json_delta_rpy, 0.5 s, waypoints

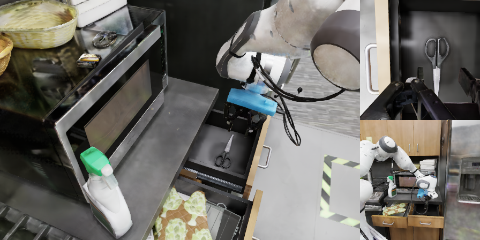R 553 -110 -4, -2 24 -97, 90 42 9, 52. Camera 187 468 694, 54 -47 -70, -66 -75 0

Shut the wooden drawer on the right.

{"arm": {"position": {"x": -130.3, "y": -70.7, "z": 11.8}, "rotation": {"roll": 18.1, "pitch": -19.9, "yaw": -5.5}, "grip": 0.40}}
